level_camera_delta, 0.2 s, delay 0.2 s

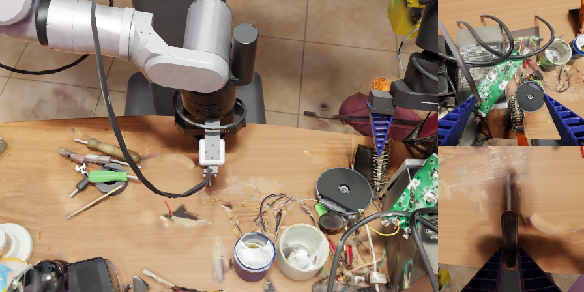R -19 731 450, 1 100 0, -100 1 -4, 21. L 290 556 322, -7 84 -54, -99 0 12, 103. Camera 753, 0 86 52, 100 0 0

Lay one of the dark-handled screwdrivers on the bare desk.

R500508500500500501513 L500500500500500500500
